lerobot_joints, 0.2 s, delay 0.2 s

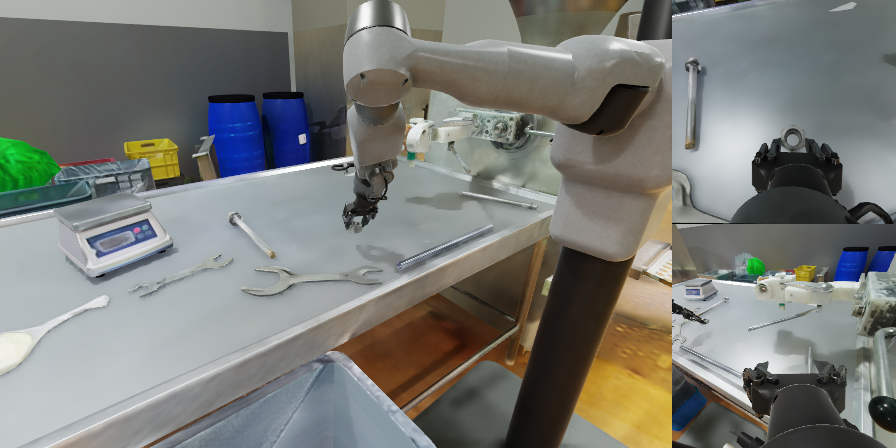R joints 41 -55 -66 124 55 -32 -52, 294 -437 270, 74 34 -58, 41 -91 -1, 89. L joints -46 -32 109 -105 -106 19 -20, 527 245 68, 53 -21 -82, -37 -93 0, 46. Camera -189 867 506, 72 -56 -41, -61 -79 -1
{"right_j1.pos": 41.4, "right_j2.pos": -54.5, "right_j3.pos": -66.0, "right_j4.pos": 124.4, "right_j5.pos": 55.2, "right_j6.pos": -31.8, "right_j7.pos": -52.2, "right_grip.pos": 100, "left_j1.pos": -45.6, "left_j2.pos": -31.6, "left_j3.pos": 108.6, "left_j4.pos": -105.2, "left_j5.pos": -106.1, "left_j6.pos": 18.5, "left_j7.pos": -19.9, "left_grip.pos": 52}

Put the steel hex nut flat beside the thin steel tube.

{"right_j1.pos": 41.4, "right_j2.pos": -54.5, "right_j3.pos": -66.0, "right_j4.pos": 124.4, "right_j5.pos": 55.2, "right_j6.pos": -31.8, "right_j7.pos": -52.2, "right_grip.pos": 100, "left_j1.pos": -44.1, "left_j2.pos": -30.7, "left_j3.pos": 107.1, "left_j4.pos": -113.7, "left_j5.pos": -108.4, "left_j6.pos": 16.2, "left_j7.pos": -28.9, "left_grip.pos": 0}
